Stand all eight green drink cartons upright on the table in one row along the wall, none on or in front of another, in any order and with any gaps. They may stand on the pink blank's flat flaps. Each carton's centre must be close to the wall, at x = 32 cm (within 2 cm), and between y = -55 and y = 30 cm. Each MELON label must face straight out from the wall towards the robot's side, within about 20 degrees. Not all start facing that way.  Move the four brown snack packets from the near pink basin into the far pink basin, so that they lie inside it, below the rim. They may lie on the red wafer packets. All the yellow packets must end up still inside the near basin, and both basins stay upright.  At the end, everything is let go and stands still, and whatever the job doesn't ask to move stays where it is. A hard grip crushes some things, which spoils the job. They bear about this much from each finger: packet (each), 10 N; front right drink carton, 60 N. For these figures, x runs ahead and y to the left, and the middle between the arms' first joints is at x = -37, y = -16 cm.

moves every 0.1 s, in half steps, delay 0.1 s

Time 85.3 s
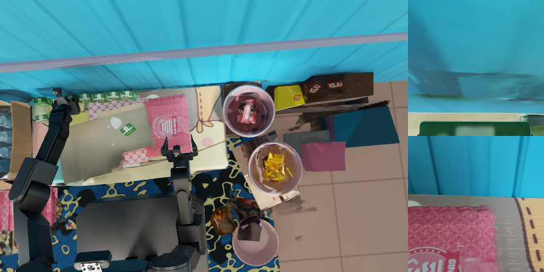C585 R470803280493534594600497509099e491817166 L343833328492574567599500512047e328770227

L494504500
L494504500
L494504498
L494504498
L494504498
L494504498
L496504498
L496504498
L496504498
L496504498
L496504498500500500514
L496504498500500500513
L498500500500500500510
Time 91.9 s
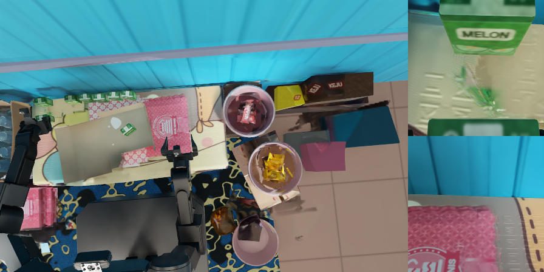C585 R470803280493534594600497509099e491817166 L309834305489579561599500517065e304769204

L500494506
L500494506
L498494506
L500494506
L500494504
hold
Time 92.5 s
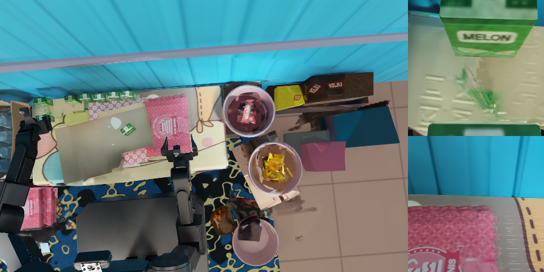C585 R470803280493534594600497509099e491817166 L309833305489578561598501517065e304769204

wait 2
L502500500500500500494
L502498500500500498494
L502498500500500498489
L500498500500500500489
L502498502500500500489
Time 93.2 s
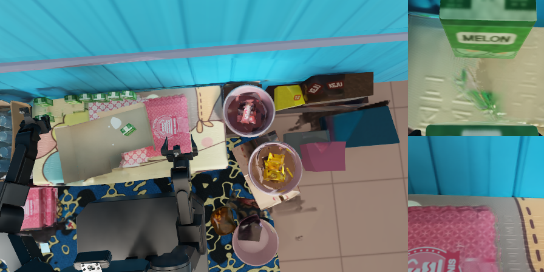C585 R470803280493534594600497509099e491817166 L309833305489579561598501517054e304769205

L500498502500500500489
L502498502500500500489
L500498500500500500489
L502498502500500500489
L500500500500500500494
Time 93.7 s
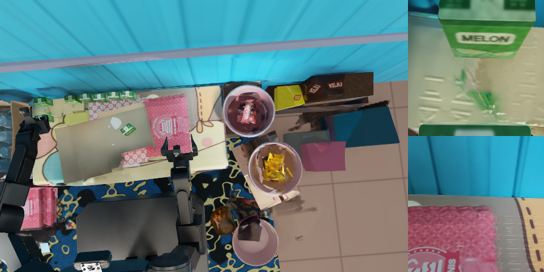C585 R470803280493534594600497509099e491817166 L309833305489579561598501517047e304769205

L500498502500500500494
L500482500500500500494
L500464500500500500505
L505438508
L505418514
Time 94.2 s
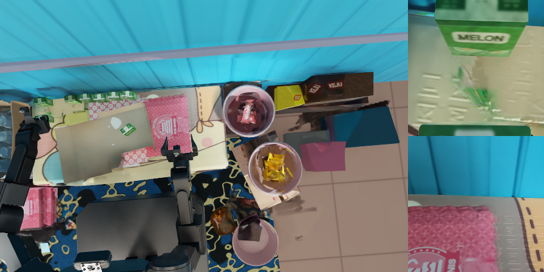C585 R470803280493534594600497509099e491817166 L310831305489580559598500518047e304768205

L516420533
L533436546504504500500
L540452555
L550468558502506500500
L536476551
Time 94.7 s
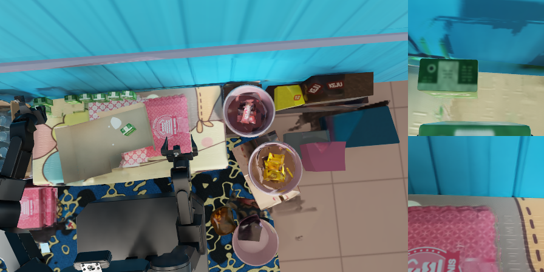C585 R470803280493534594600497509099e491817166 L317814315490578562599500515048e306762211

L523486544
L521490546498500500500
L518508533
L508522523e530512522
L495554508e525526510
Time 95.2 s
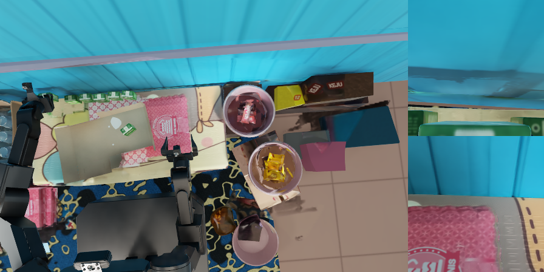C585 R470803280493534594600497509099e491817166 L326811327492578562599501512048e315761222

L494576500
L493584487494496500500
L489578483494496500500
L489558489
L491550489
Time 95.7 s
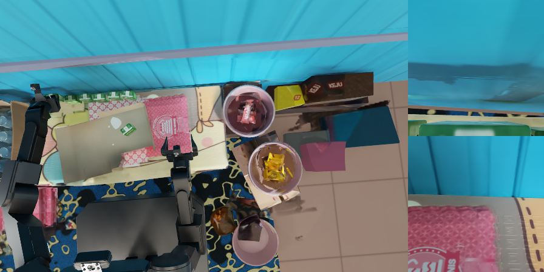C585 R470803280493534594600497509099e491817166 L326824328492578562599500513048e320765224

L495542492
L497538492
L495538490
L495536488
L495536488
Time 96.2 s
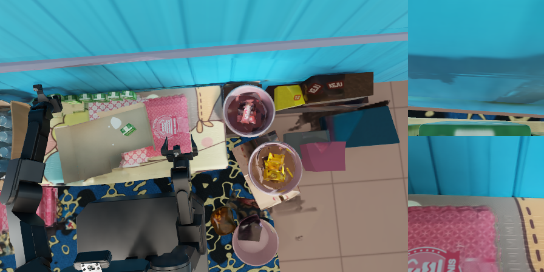C585 R470803280493534594600497509099e491817166 L325828328492578563599500513048e322766225

L497536488
L497532490
L497526490
L495522490
L497518490
